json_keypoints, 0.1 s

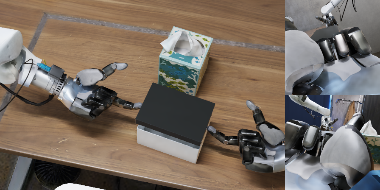R 465 -114 148, 31 73 61, 37 -68 63, 95, tips -32 -116 241, -31 -228 239, -3 -143 149, 20 -140 146, 38 -145 136. L 494 131 159, 13 -90 41, -41 -42 -81, 95, tips -32 112 242, -35 223 241, -4 148 149, 15 150 144, 34 154 132. Camera -75 -17 1017, 54 11 -84, 20 -98 0
{"right": {"points": [427.9, -201.3, 74.9, 443.4, -74.4, 111.7, 486.1, -152.7, 184.2], "thumb": [-32.4, -116.0, 240.9], "index": [-31.1, -228.4, 238.6], "middle": [-3.0, -143.3, 149.1], "ring": [20.2, -139.6, 146.2], "little": [37.6, -145.3, 136.3]}, "left": {"points": [478.5, 239.8, 110.1, 470.1, 107.1, 113.1, 517.6, 155.9, 205.7], "thumb": [-32.4, 111.5, 242.5], "index": [-34.7, 222.8, 240.8], "middle": [-4.2, 147.9, 149.3], "ring": [14.8, 150.2, 144.1], "little": [33.6, 154.1, 132.2]}}

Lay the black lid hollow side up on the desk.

{"right": {"points": [430.5, -193.1, 80.1, 443.0, -66.6, 119.3, 485.2, -145.5, 191.6]}, "left": {"points": [479.2, 229.6, 114.8, 468.4, 97.1, 121.1, 514.7, 147.6, 213.5]}}
